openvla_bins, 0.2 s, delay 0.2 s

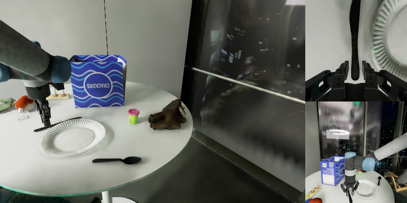R -429 76 725, -5 90 43, 68 34 -65, 27. Camera 438, 5 -90 -43

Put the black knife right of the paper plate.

128 130 129 128 128 128 82
